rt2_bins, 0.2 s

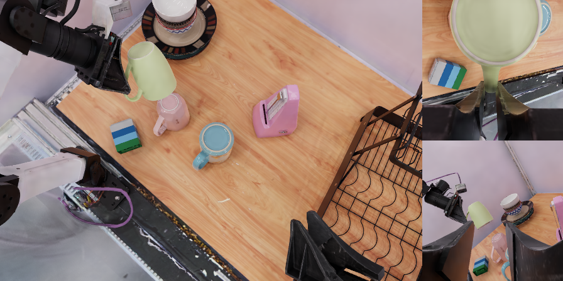R 212 -118 334, 62 68 40, 76 -38 -53, 36. L 209 302 246, 46 -40 -79, -1 -89 45, 13. Camera 132 2 763, 19 17 -97, 65 -76 0

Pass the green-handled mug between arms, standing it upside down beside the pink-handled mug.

0 128 128 128 128 128 128 147 130 142 115 140 124 130 255
